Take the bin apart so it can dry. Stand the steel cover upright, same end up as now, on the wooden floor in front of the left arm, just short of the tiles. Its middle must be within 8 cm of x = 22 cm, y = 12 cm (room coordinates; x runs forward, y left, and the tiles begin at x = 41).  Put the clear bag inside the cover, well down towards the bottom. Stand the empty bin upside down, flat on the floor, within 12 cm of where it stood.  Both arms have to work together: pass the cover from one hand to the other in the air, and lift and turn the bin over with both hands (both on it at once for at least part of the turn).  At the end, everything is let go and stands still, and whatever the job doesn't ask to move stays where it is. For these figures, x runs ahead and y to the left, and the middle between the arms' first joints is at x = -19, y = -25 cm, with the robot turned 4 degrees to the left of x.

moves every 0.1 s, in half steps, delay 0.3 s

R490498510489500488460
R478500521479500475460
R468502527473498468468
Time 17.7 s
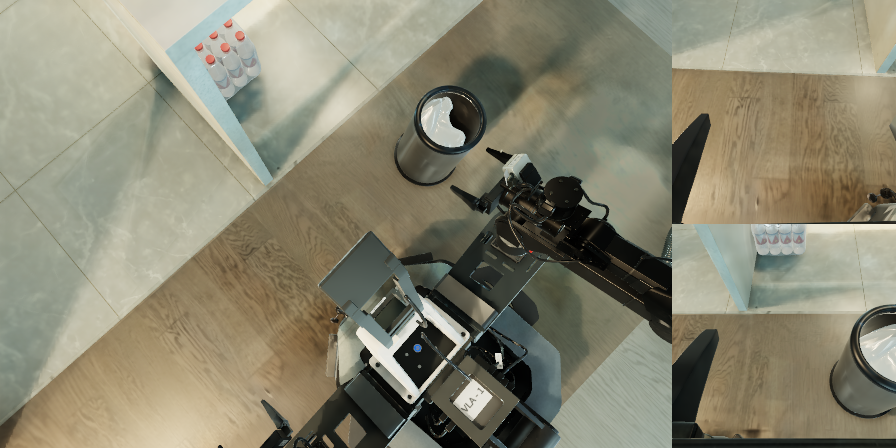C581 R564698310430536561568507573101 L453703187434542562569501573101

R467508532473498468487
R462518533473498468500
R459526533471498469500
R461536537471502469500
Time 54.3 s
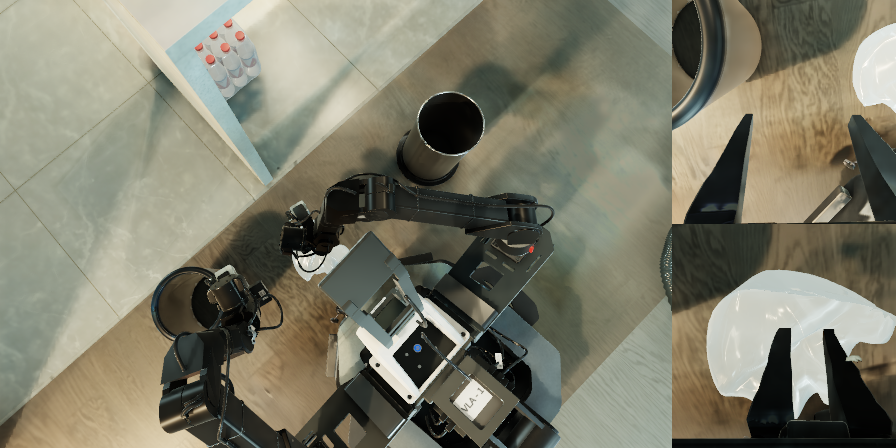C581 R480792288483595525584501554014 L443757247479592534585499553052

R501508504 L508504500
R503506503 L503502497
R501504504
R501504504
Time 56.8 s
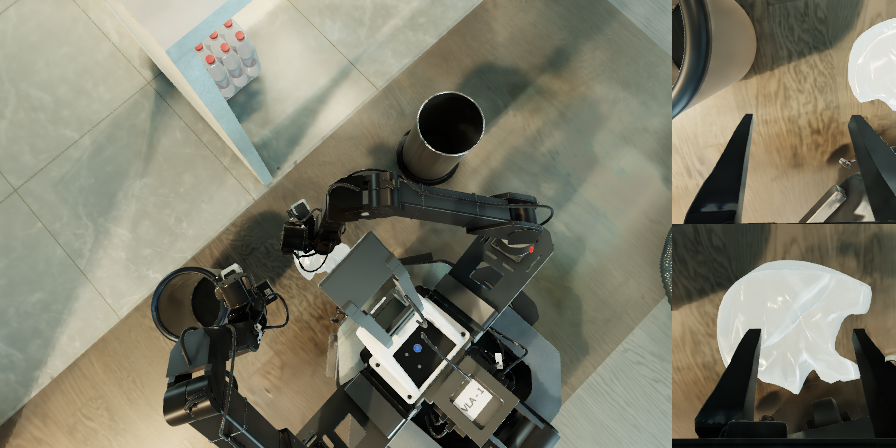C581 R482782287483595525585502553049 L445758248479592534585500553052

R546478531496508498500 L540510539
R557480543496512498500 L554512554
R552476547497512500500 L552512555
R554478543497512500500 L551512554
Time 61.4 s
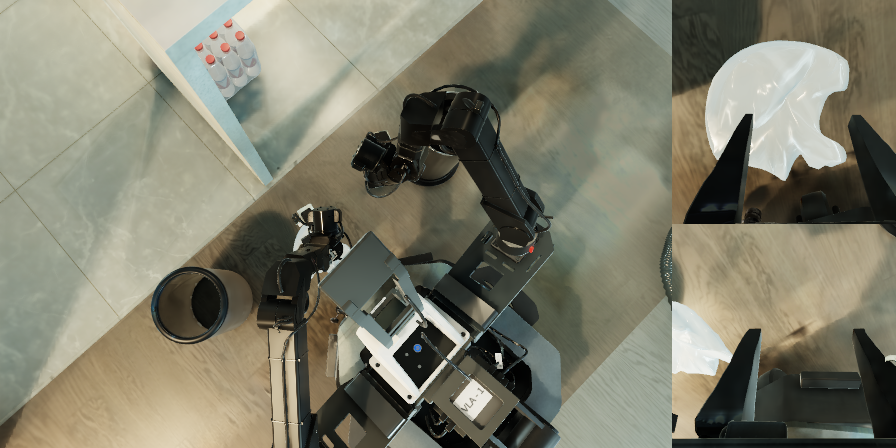C581 R527761321493598518597503524049 L484786287479592534585500553052

L496516504
L493516504
L493520501
L493518501
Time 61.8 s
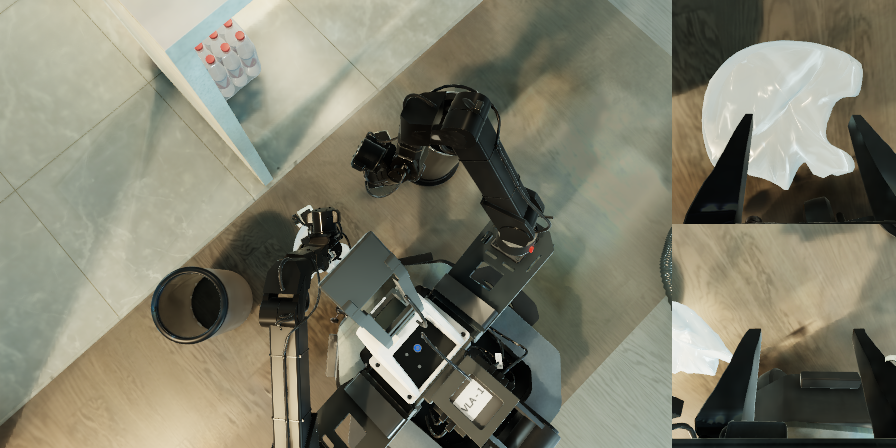C581 R527761321493598518597503524049 L483789288479592534585500553052

L494518503
L494512500500502500460
L494506500500502500460
L494502500501500499463
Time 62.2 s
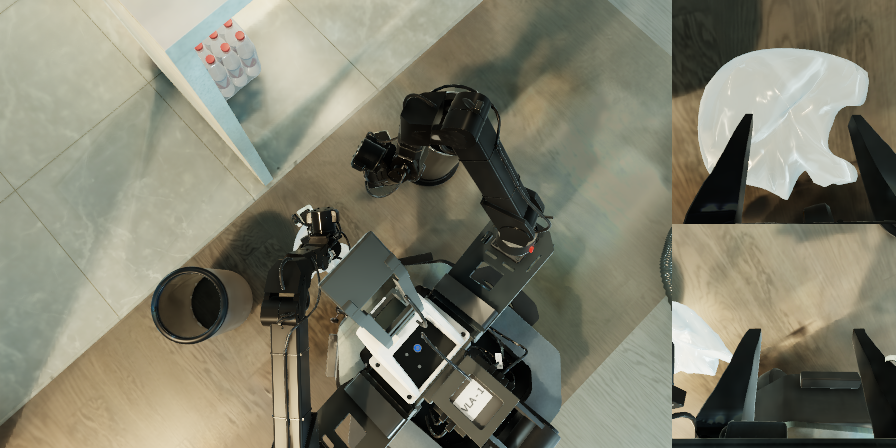C581 R527761321493598518597503524049 L483792288479592534585500553052

L496502498500500500482
L496504498499500499487
L496504498499500499487
L496502498500500500487
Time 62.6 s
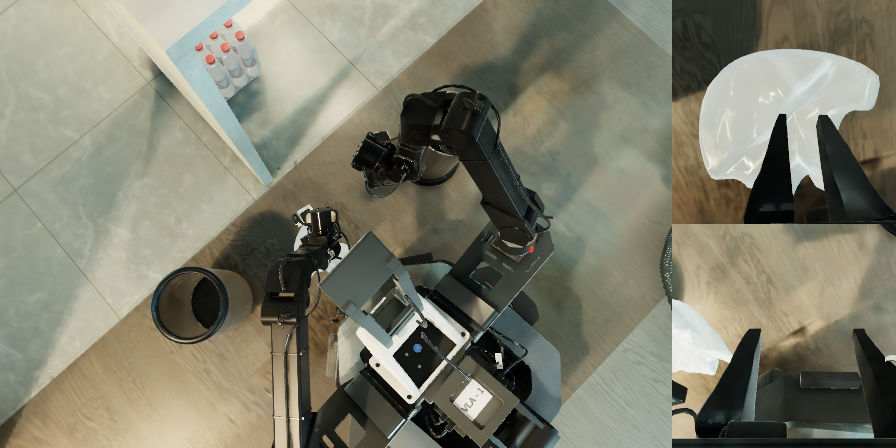C581 R527761321493598518597503524049 L483792289480592534585500552014

hold
hold
hold
hold
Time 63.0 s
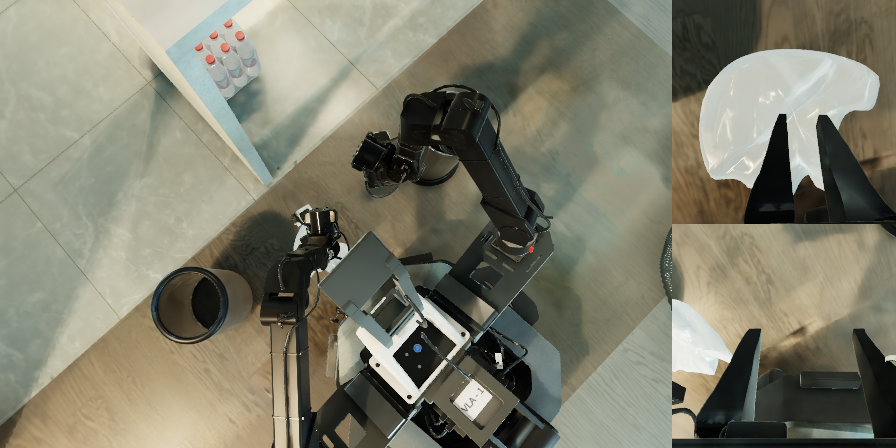C581 R527761321493598518597503524049 L482792289480592534585499552014

L497472497
L495442494
L494420497
L496434504
L497440497
L493436490
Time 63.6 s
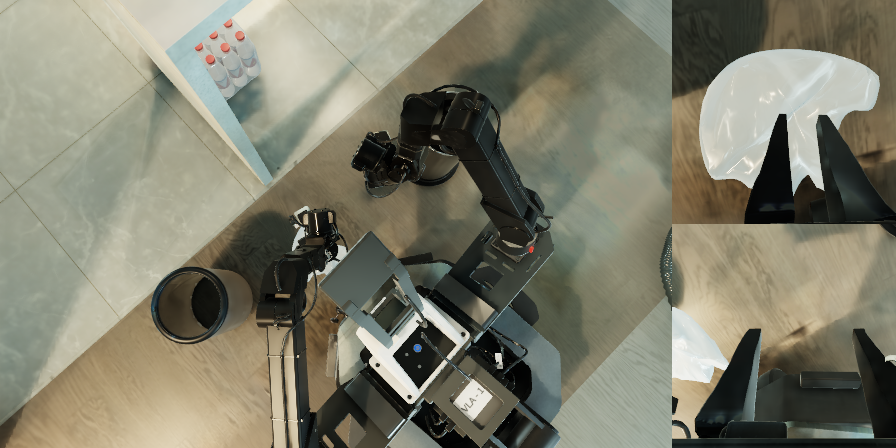C581 R527761321493598518597503524049 L480785287479592533585500553014

L488426487
L492438500
L487440495
L482440487
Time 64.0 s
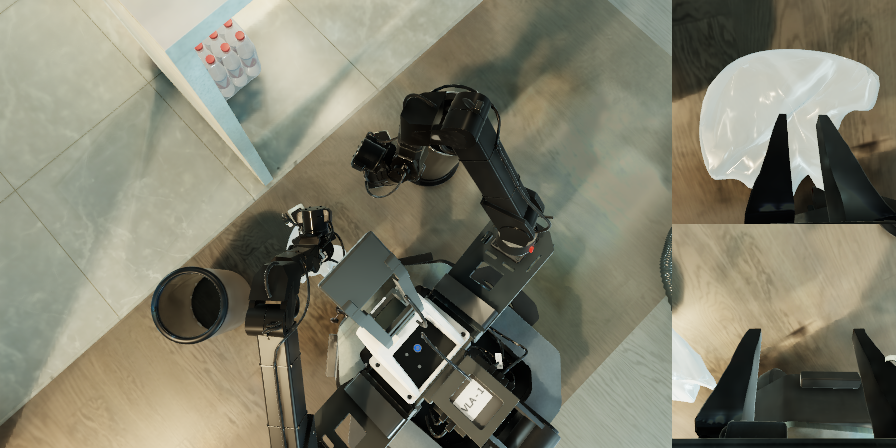C581 R527761321493598518597503524049 L478773286480592533585500552014

L476430484
L482442495
L480446494
L479442487
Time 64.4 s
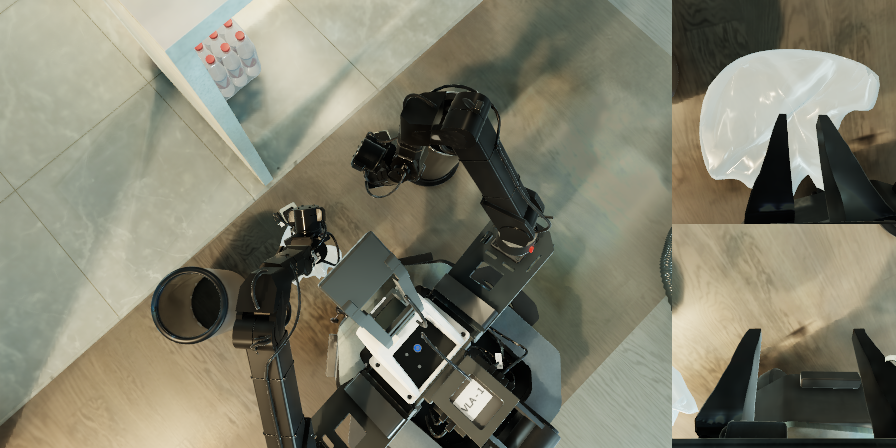C581 R527761321493598518597503524049 L474762284479592534585500552014

L472430485
L476442495
R515502507499502499500 L479446492
R531502515497504500500 L479442487
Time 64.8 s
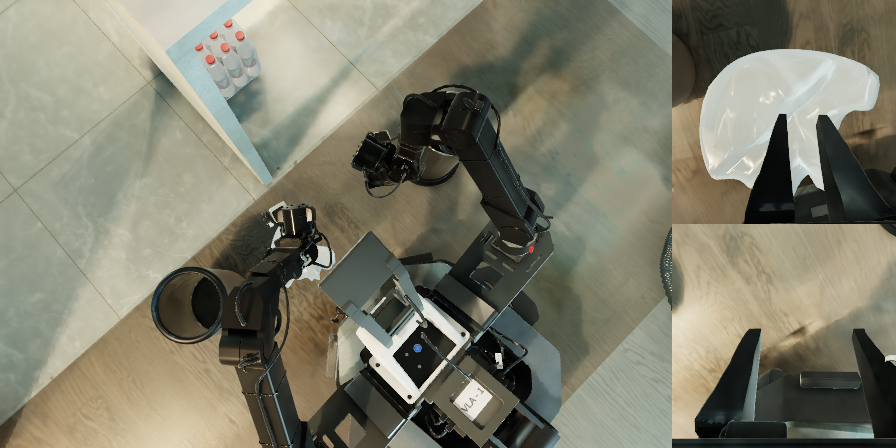C581 R527761321493598518597503524049 L469751282480592533585500552014

R540500522497508500500 L473430487
R529500516500506500500 L478442494
R526500516500504500500 L477442497
R532500516497506500500 L476438492
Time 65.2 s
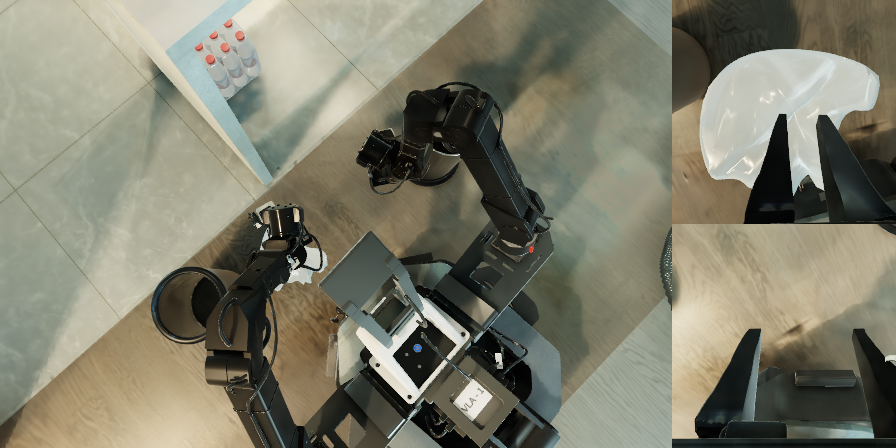C581 R532761323494599515598503521049 L464740279480592533585501552014

R539500524499508499500 L471428489
R528500518 L477440497
R526500516500506500500 L476444495
R532500519497506500500 L473440489
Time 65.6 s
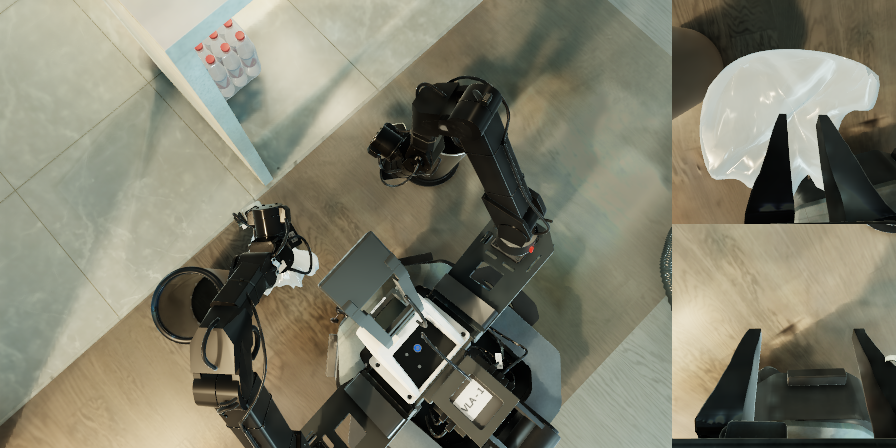C581 R538761327495599514598503517049 L459730277480592532585501552014

R540500522497508500500 L465430486
R529500516500506500500 L473442495
R535500519500506500500 L468450489503496500490
R545500527497508500500 L461452482
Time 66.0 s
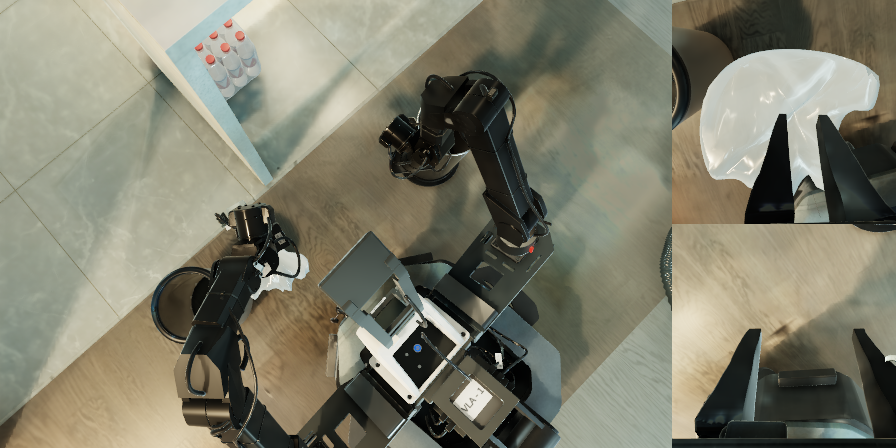C581 R544761330495599513599503513049 L454719275480592532586501552014

R540500525499510499500 L464460485
R543500525499510499500 L457460486504496499490
R553502527497508500500 L451466477501496499490
R567502536497512497500 L436472470501492501490
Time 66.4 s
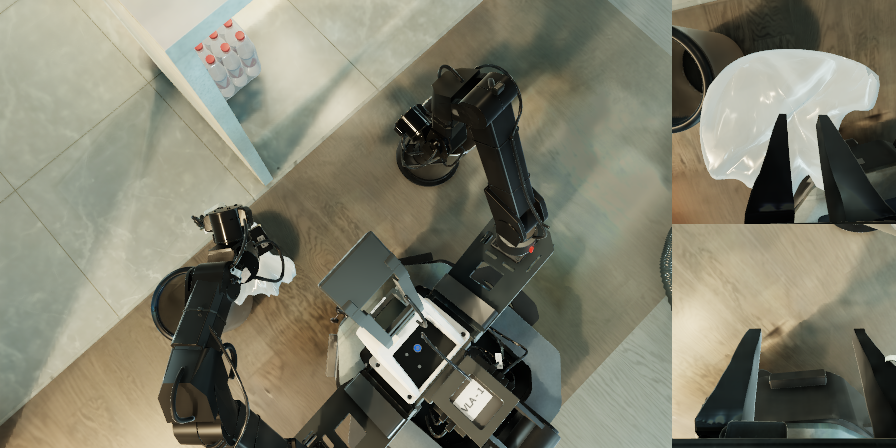C581 R552761335496599512600503508049 L446710272479592533585500553014

R567502536496514498500 L433474470503492500490
R567502533496514498500 L432486468501492501490
R567502536497514497500 L432494468500492500490
R564504536496512498500 L433498467500492500490
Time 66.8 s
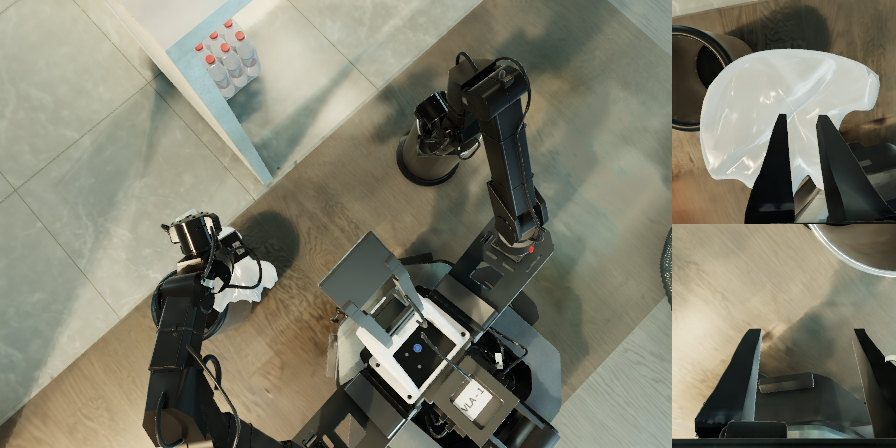C581 R563761340497600509600503502049 L435706267479592533583499556014

R564504536496512498500 L430498467501492501490
R565504537497514497500 L433496467501492501490
R565502537496514498500 L430496467501492501490
R565502537496512498500 L432498468500492500490
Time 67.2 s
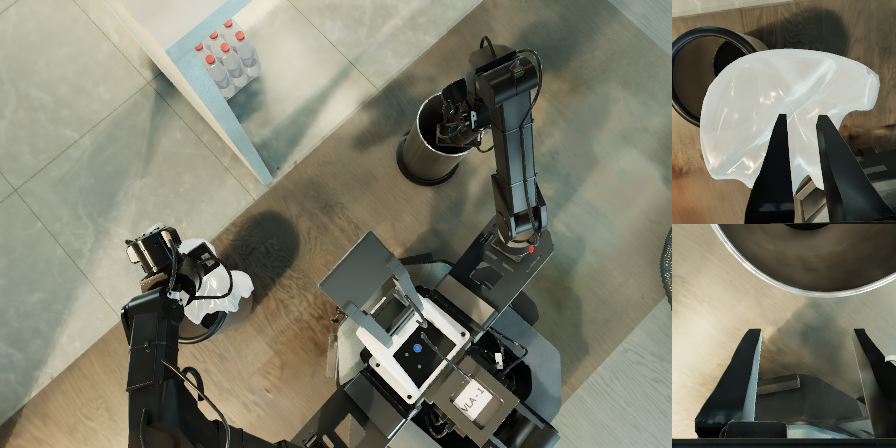C581 R575761346498600506600502494049 L422707261477592531580500559014

R565504537496512498500 L432498468500490500490
R539504524499508499500 L460500480
R536502521499508499500 L465500483
R536502521497506500500 L464500485500498500490
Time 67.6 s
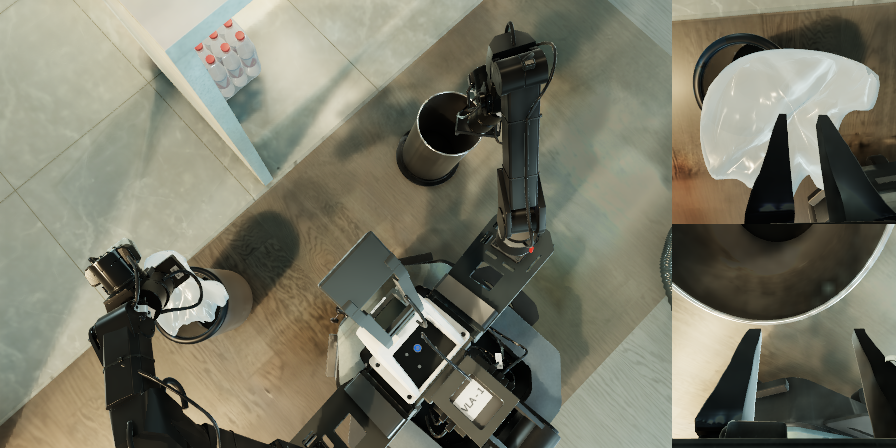C581 R588762353499600503599501486049 L408706254475592531577499564014

R540502525499508499500 L457500480501494501490
R525504515 L476498489
R518504510 L482496492500498500490
R519502512499502501500 L482496492
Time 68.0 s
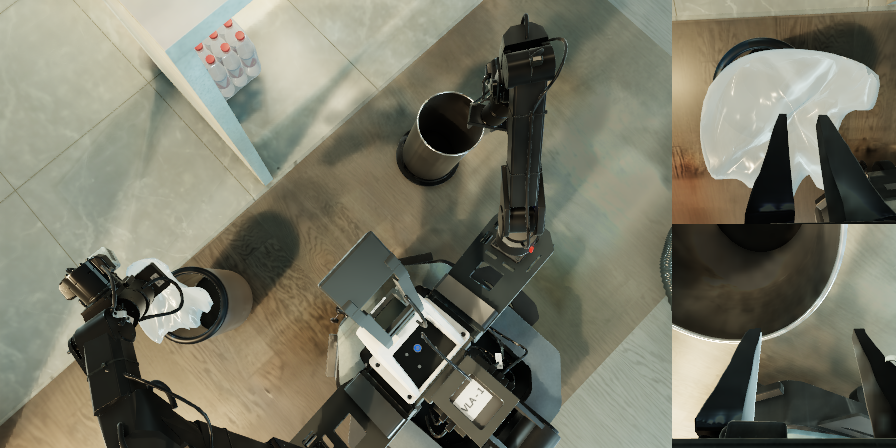C581 R595762357500600502598500481049 L401707251475592530575500566014

R522502512 L480498491500498500490
R518502510499504499500 L485500493
R514502509 L487498495
R514502509 L487498495500498500490
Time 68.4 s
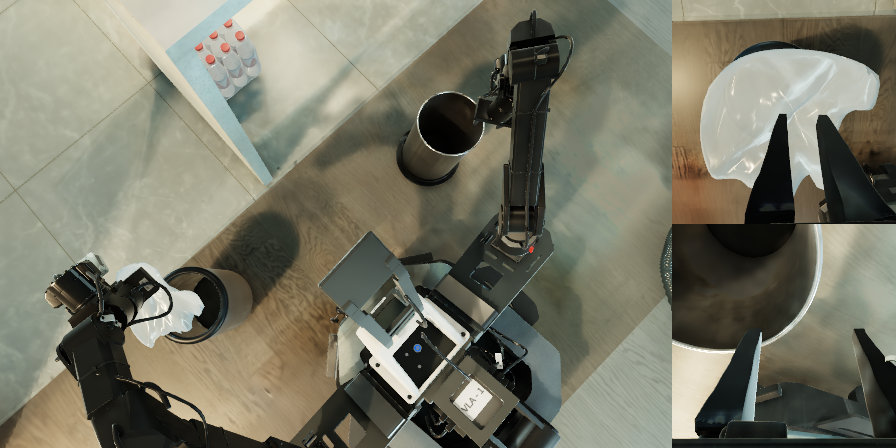C581 R599762359500600501598500479049 L397707249474592529574500567014

R515502507500502500500 L487498495
R515504507 L489498497
R508504506 L493498498
R503502503
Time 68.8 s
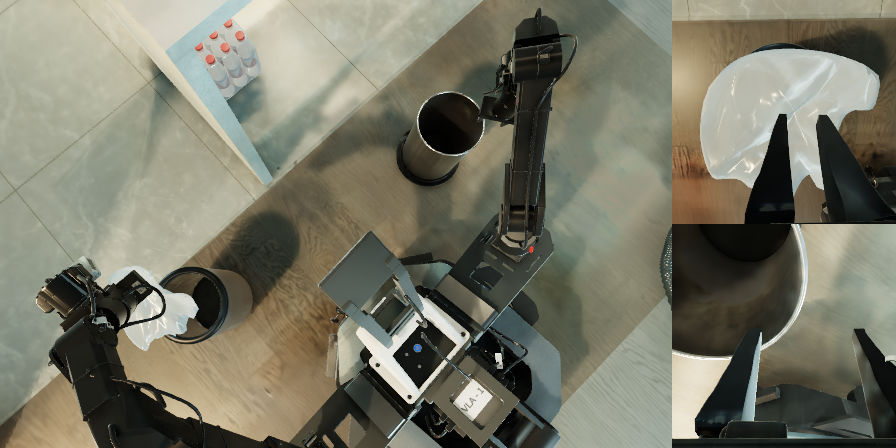C581 R601762360500600501597500477049 L394707248473592529574500568014

L501496501
L504496502
L503496503
hold
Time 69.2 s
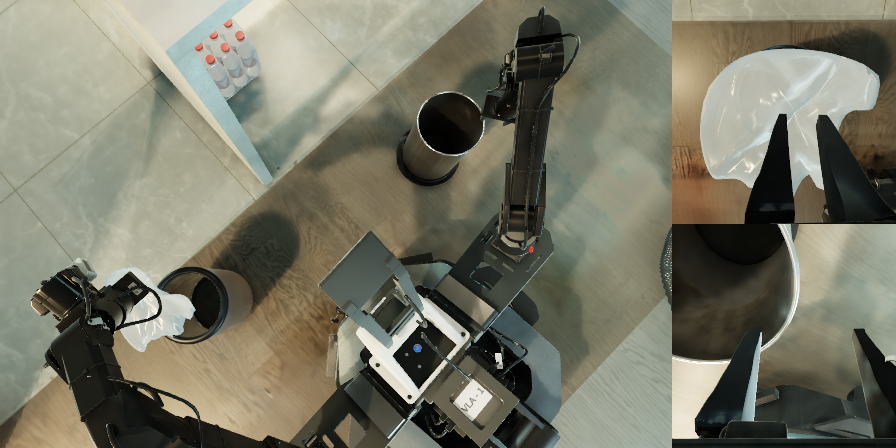C581 R602762361500600501597500477049 L393707247473592529573500568014

hold
hold
hold
R500526500 L500520500
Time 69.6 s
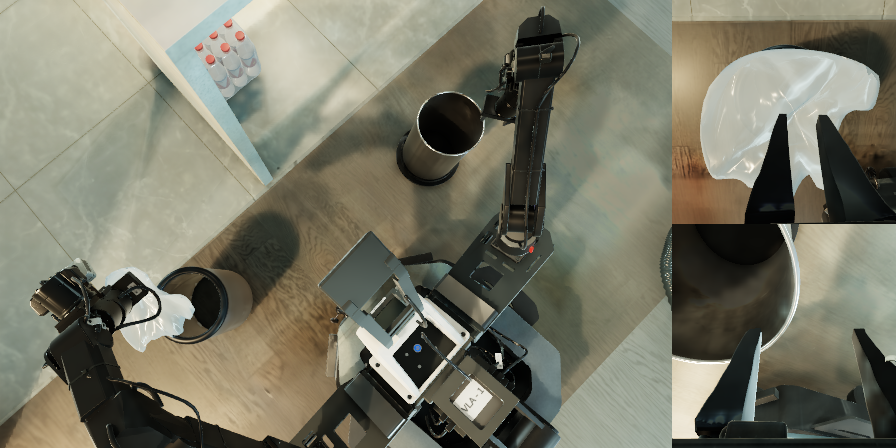C581 R602762361500600501597500477049 L393707247473592529573500568014

R500550500 L500538500
R499564496 L503552497
R497566494 L504554496
R497564494 L504558496
R497564494 L504564496
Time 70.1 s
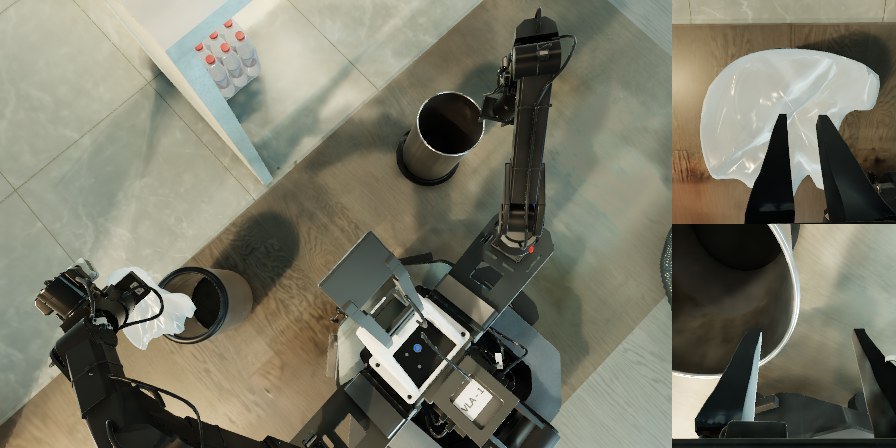C581 R603769362500600501597500477049 L392712248473592529573500568014

R499564496 L504572496
R500564497 L504576493
R500556500 L506578492
R497546500 L506576489
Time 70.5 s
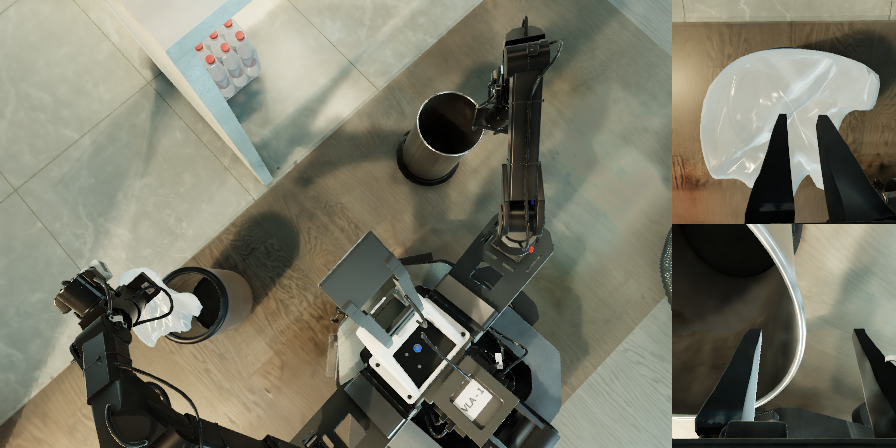C581 R602782360500600500597500477049 L393723248473591530574500568014

R497526503500502500460 L506576486
R497510503500502500460 L509574483
R500500503501500499465 L507576485
R499500501501500499484 L506576486
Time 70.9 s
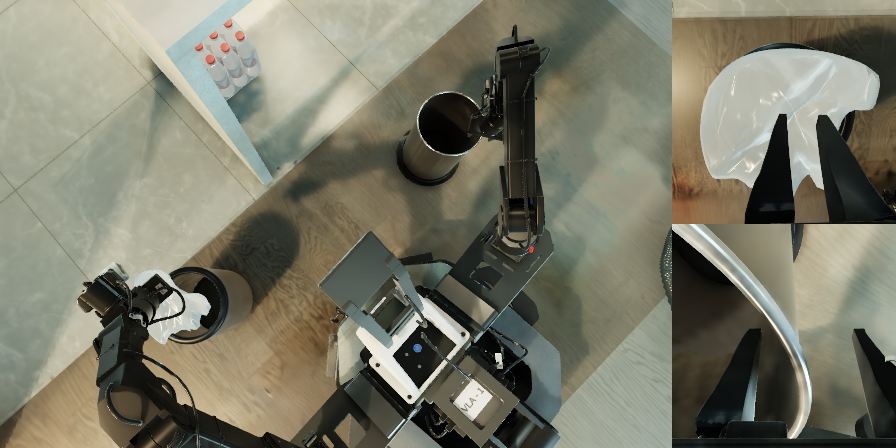C581 R602791360500600500597500477035 L393737247473592530574500568014

R501498501500500500495 L505576490
R500498503500500500495 L504576493
R500500500500500500495 L502576496
L502576496
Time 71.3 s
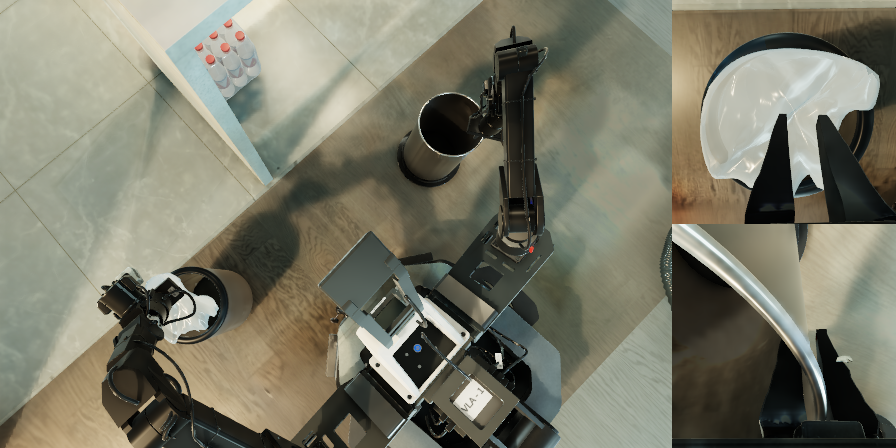C581 R602791360500600500597500476006 L394751245473592530574500568014

L502576496
L502574496
L500574497
L499574499
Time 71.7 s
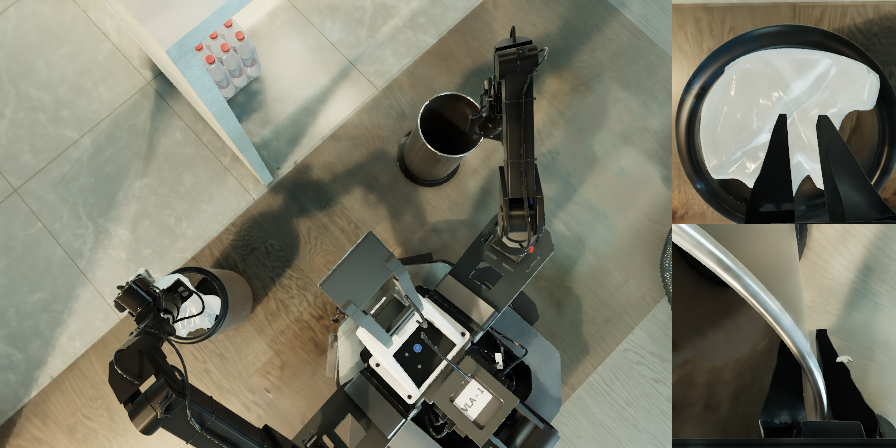C581 R602791360500600500597500476006 L394766245473592530574500568014

L497568500
L497558500
L497544500
L496524498
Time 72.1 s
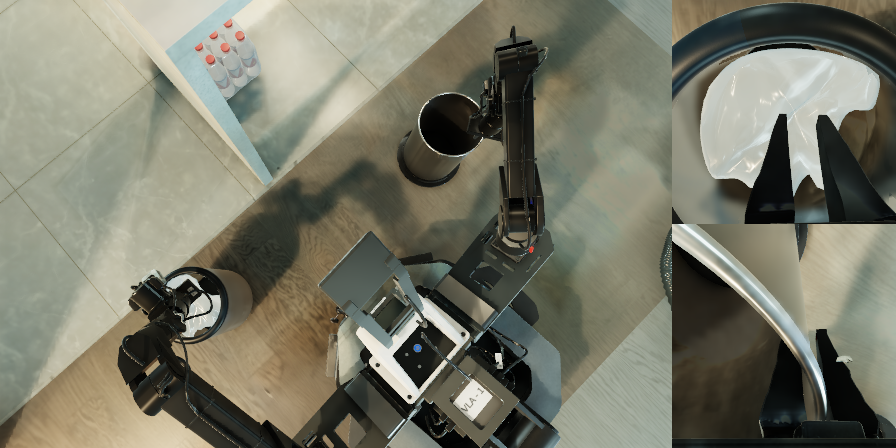C581 R602791360500600500597500476006 L395780245474592529574500568014

L496520498
L493520501
L496522501
L500518497
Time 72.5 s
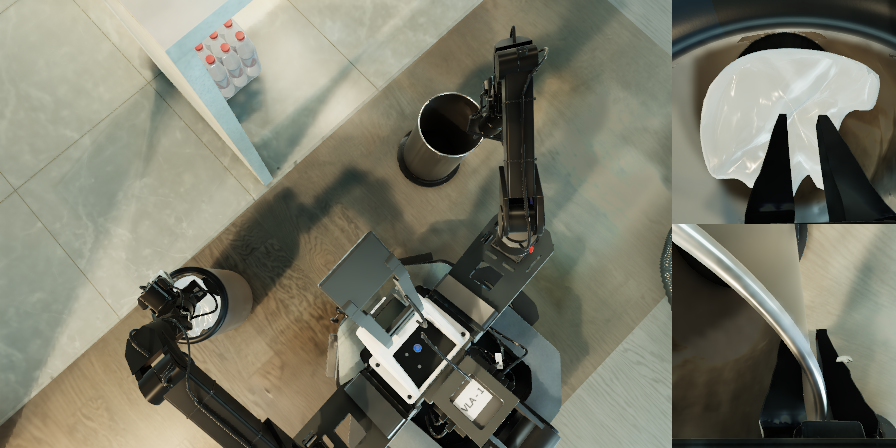C581 R602791360500600500597500476006 L395786245474592529574500567014

L497514497
L497512500
L496514501
L496516498
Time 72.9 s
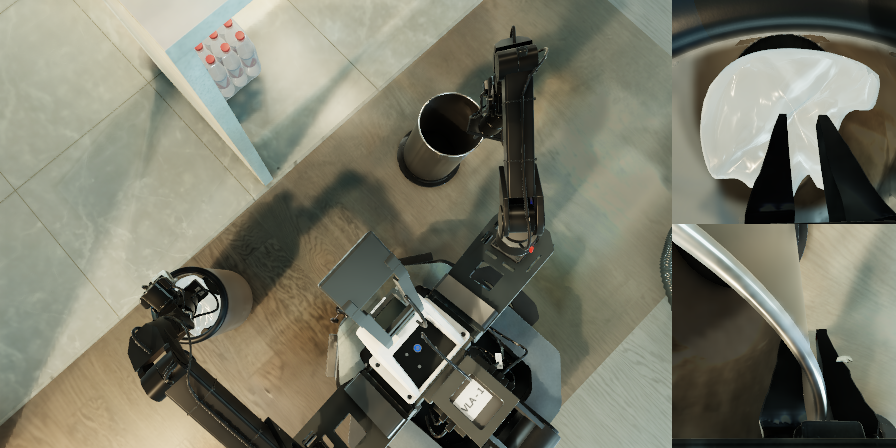C581 R602791360500600500597500476006 L395790245474592529574499567014

L499514499
L496506498
L496502498
hold
